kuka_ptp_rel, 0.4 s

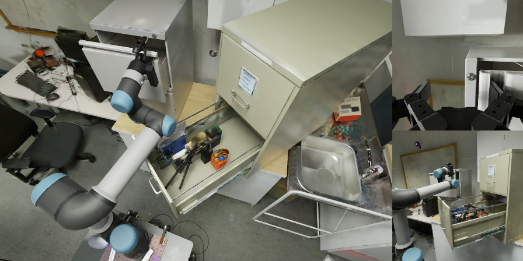R joints -191 -88 82 -183 -74 93, 649 88 681, 98 10 16, 16 2 -99, 85. Camera 20 -354 1150, 53 20 -82, 35 -94 0

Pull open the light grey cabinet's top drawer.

PTP_REL {A1 -1.02, A2 -3.41, A3 3.37, A4 -0.01, A5 1.01, A6 0.19}
GRIP(84.6)
